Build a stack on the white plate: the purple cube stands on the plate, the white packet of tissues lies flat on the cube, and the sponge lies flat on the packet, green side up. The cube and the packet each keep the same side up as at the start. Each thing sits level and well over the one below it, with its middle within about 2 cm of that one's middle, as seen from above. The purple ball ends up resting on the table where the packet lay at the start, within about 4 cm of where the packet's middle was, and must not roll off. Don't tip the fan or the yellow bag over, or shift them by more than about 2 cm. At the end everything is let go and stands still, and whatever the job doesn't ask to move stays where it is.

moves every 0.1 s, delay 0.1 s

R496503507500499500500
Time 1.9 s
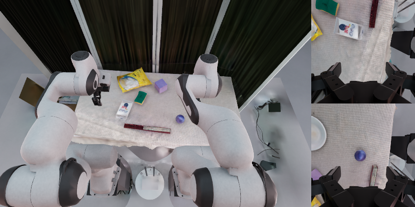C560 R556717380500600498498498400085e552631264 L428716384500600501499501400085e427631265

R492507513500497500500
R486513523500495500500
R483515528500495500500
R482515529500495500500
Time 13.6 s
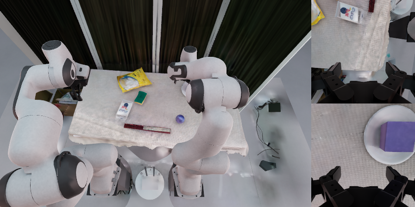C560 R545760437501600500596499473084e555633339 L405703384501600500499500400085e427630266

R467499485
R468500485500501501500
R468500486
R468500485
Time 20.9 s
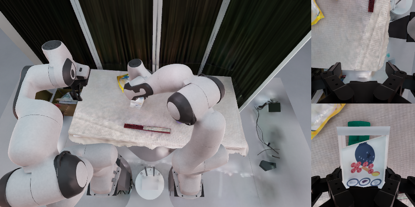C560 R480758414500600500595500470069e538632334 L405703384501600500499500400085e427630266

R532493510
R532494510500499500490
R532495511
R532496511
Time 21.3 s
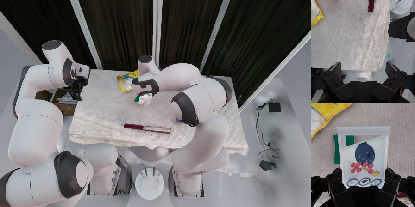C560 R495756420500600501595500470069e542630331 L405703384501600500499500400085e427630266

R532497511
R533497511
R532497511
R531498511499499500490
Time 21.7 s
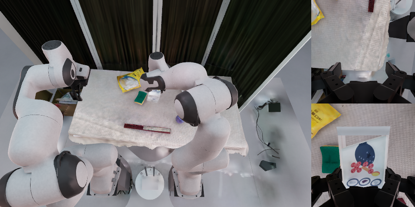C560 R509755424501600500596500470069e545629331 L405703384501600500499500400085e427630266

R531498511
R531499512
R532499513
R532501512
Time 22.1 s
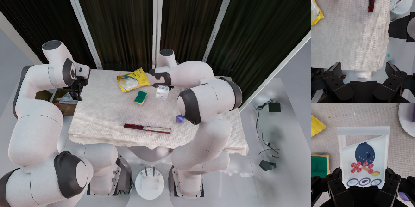C560 R522754429501600500596499471069e548629331 L405703384501600500499500400085e427630266

R531501513
R530501513
R531502513500499501490
R531503512
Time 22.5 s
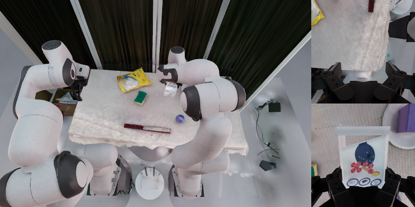C560 R535755434501600500596499471069e551630334 L405703384501600500499500400085e427630266

R531503513
R530503514
R530504514
R531506512499499501490
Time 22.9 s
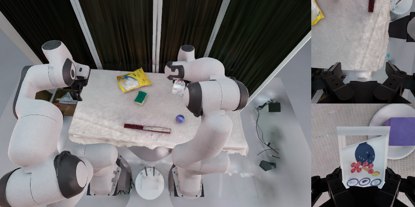C560 R549756438501600501596500471069e555632337 L405703384501600500499500400085e427630266

R531506513
R531506513
R530507513
R529510513
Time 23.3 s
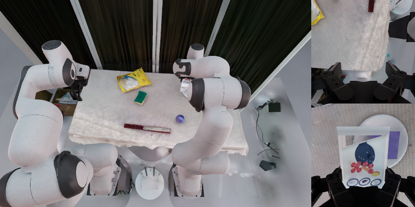C560 R563759443500600500596500472069e559635342 L405703384501600500499500400085e427630266

R527511513
R516507508
R512507506500499500490
R510508505
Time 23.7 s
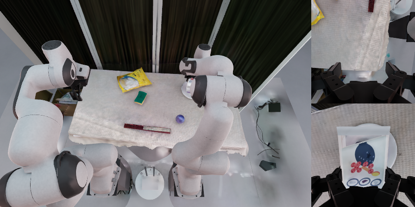C560 R572762446500600500596500472069e562638346 L405703384501600500499500400085e427630266

R513511506
R510508504
R503506502
R500507501
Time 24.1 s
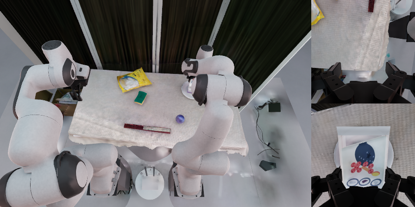C560 R576766448500600500596500472069e564640349 L405703384501600500499500400085e427630266

R501509501
R502509501
R501505501
R500505501
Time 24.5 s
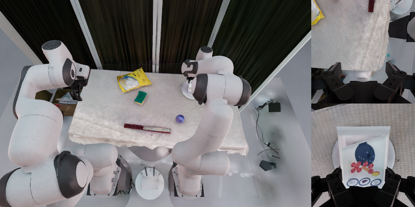C560 R576769448500600500596500473069e564641350 L405703384501600500499500400085e427630266

R500506501
R500505501500499500515
R500503501500499500515
R500501500500500500515
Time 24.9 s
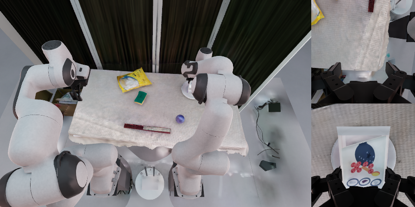C560 R576771448500600500596500473075e564642351 L405703384501600500499500400085e427630266

R500500500500500500510
hold
hold
hold
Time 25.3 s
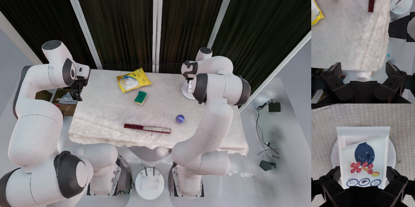C560 R576771448500600500596500473084e564641350 L405703384501600500499500400085e427630266

R500492500
R500483500
R497474491
R493472483
R488480473
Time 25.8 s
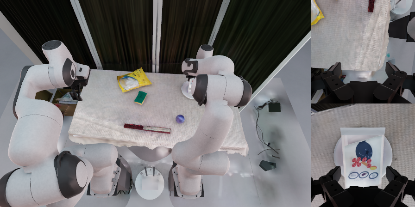C560 R575762446501600500596499473084e563638345 L405703384501600500499500400085e427630266

R487486469
R486492466
R486494467
R486496467
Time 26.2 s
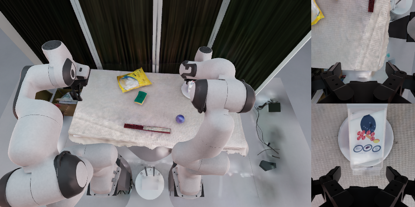C560 R569758433501600499596499474084e559631334 L405703384501600500499500400085e427630266

R487498467
R487500467
R486501467
R486502467
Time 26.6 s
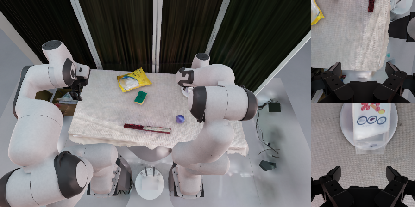C560 R563758420500600499596499474084e555627324 L405703384501600500499500400085e427630266

R486502467
R487503467
R486504467
R486506467
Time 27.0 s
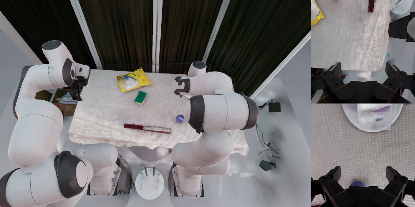C560 R557759405500600499596499474084e552624314 L405703384501600500499500400085e427630266

R487507468
R487509468
R487510469
R488512471
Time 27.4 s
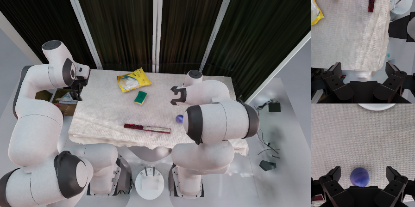C560 R551763394500600499596499474084e550623307 L405703384501600500499500400085e427630266

R490512477
R493510483
R495509488
R496508490
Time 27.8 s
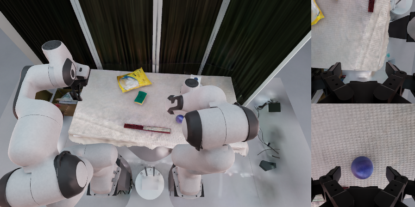C560 R548767386500600500596500474084e549623305 L405703384501600500499500400085e427630266

R497508492
R497507493
R497506495
R498506497
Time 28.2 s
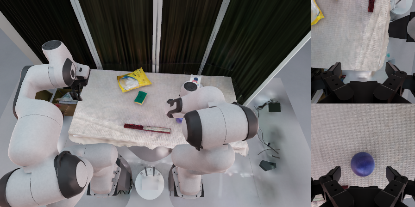C560 R547770383500600500596500474084e549623306 L405703384501600500499500400085e427630266

R498507498
R499508498
R499507498
R500504499
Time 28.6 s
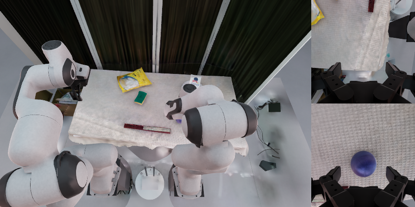C560 R546773383500600500596500473084e549623308 L405703384501600500499500400085e427630266

hold
hold
hold
R501509500
R501516499
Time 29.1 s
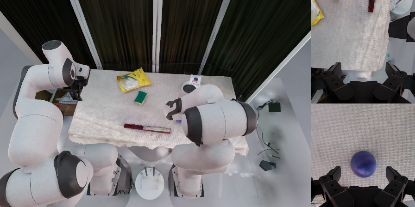C560 R546775382500600500596500473084e549624312 L405703384501600500499500400085e427630266

R500518499
R500513500
R500508501
R500508501
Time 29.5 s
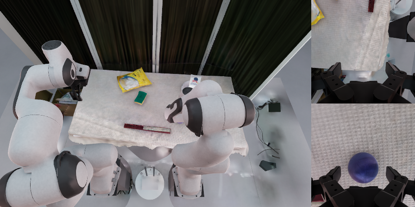C560 R546780382500600500596500473084e551625318 L405703384501600500499500400085e427630266

R500508501
R500508501
R500505501
R501505501500500500460
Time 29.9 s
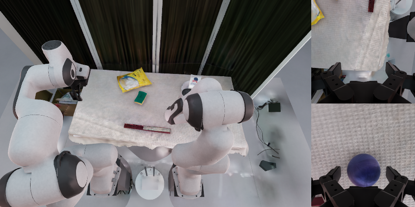C560 R546783382500600500596500473083e552626322 L405703384501600500499500400085e427630266

R501505501500500500460
R501505500500500500460
R500503500500500500460
R500500501500500500460
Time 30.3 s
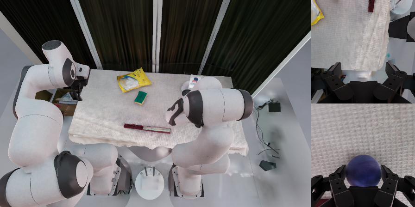C560 R546784382500600500596500474058e552626324 L405703384501600500499500400085e427630266

R500500500500500500460
R500500500500500500460
R500491500500500500460
R499483500
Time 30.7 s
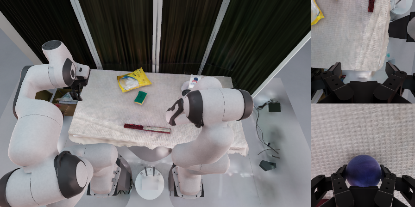C560 R546784382500600500596500473058e551626321 L405703384501600500499500400085e427630266

R489475501
R480476501
R471482503
R470486504
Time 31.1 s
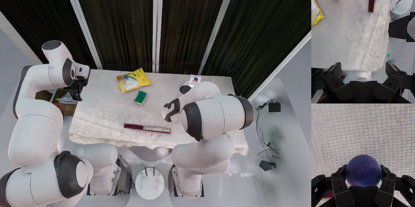C560 R539774384500600500597500474058e548624313 L405703384501600500499500400085e427630266

R468490504
R467490504
R467492504
R468493505
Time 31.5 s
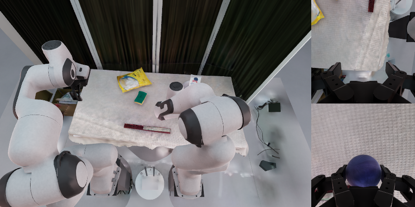C560 R524770387500600500596500474058e545624311 L405703384501600500499500400085e427630266

R468496505
R467497505
R467497505
R467497505
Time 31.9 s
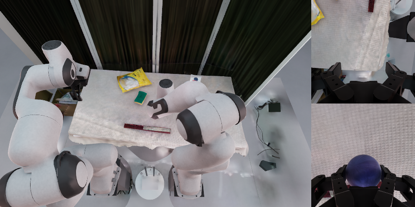C560 R512769389500600500596500474058e544624314 L405703384501600500499500400085e427630266

R468498506
R468499506
R467500506
R466500505
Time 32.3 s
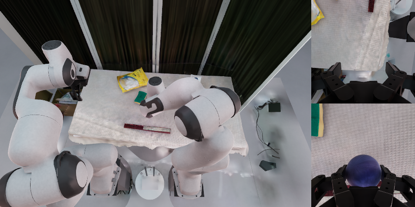C560 R498768392500600500596500474058e542626319 L405703384501600500499500400085e427630266

R467501505
R468501506
R468502506
R467502506
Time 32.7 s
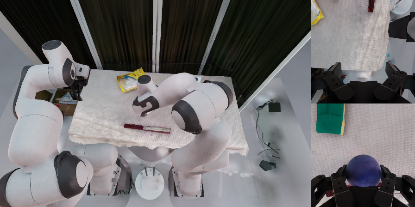C560 R485768395500600500596500474058e540629327 L405703384501600500499500400085e427630266

R467503505
R467503506
R468505506
R468505507
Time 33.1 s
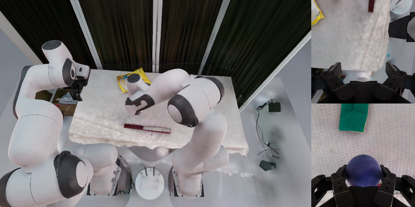C560 R469770397500600500596500474058e535633336 L405703384501600500499500400085e427630266

R468507506
R468507506
R469510506
R471511507
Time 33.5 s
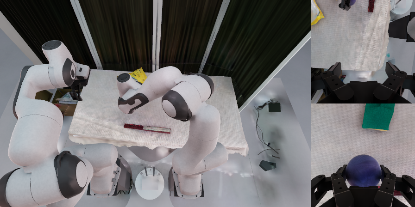C560 R456774400500600500596500474058e530639342 L405703384501600500499500400085e427630266

R483508505
R488508503
R489509503
R486512503
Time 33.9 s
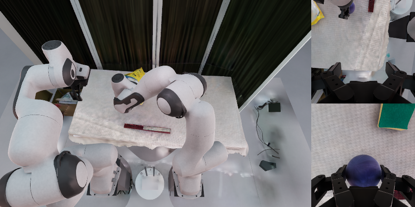C560 R451777401500600500596500474058e527643346 L405703384501600500499500400085e427630266

R490509502
R497506502
R499506501
R498509500
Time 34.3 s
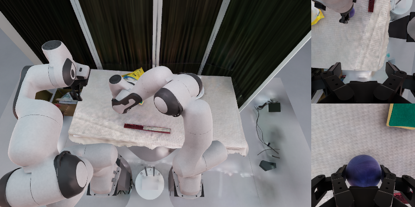C560 R448780402500600500596500474058e524646349 L405703384501600500499500400085e427630266

R498509501
R498505502
R499504501
R499506500
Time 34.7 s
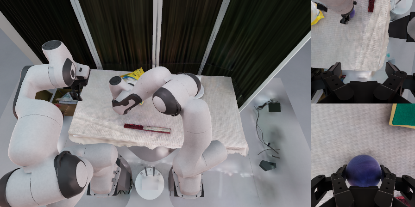C560 R448783402500600500596500474058e523647350 L405703384501600500499500400085e427630266

R499505500500500500527
R500503501500501500527
R500500501500500500527
R500500500500500500521
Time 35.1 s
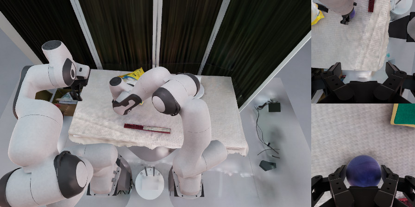C560 R448784402500600500596500473077e523648351 L405703384501600500499500400085e427630266

R500500500500500500512
hold
hold
hold
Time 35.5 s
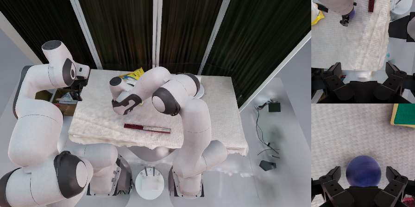C560 R448784402500600500596500473085e523647350 L405703384501600500499500400085e427630266

R500491500
R500483500
R504473503
R509471505
R516477512500501500500
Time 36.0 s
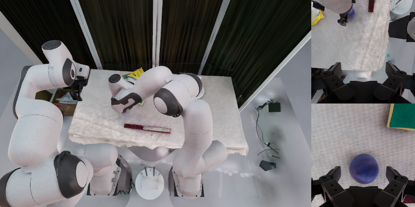C560 R449775404500600500596500473085e526644348 L405703384501600500499500400085e427630266

R520484516500502500500
R522490519
R523491519499502500500
R523493520
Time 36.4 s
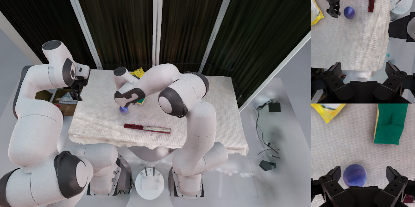C560 R458770411500600500595500470085e530641346 L405703384501600500499500400085e427630266

R523495520499501500500
R523499520500502501500
R523500521
R521504519500501500500
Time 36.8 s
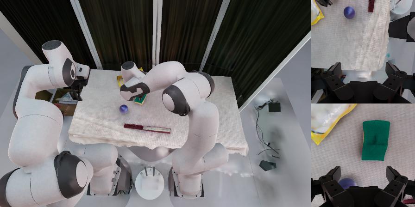C560 R470769421500600500594500467085e534641348 L405703384501600500499500400085e427630266

R517506516
R511507512
R508508509500501500500
R506509507
